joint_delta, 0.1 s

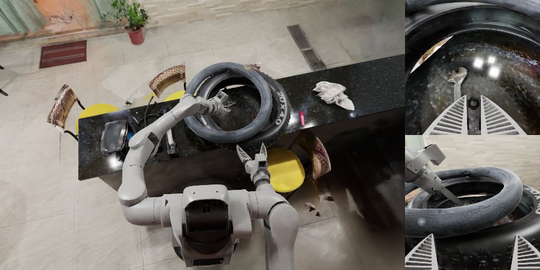R joints -144 4 8 -166 4 -25 8, 349 -251 147, 92 2 -39, 2 -100 0, 119. L joints 11 14 62 -81 -69 60 15, 628 -170 77, 43 -50 -75, -75 -66 1, 19. Camera -130 14 1231, 46 -2 -89, -6 -100 -1

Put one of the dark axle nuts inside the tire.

L461429546622541471433497
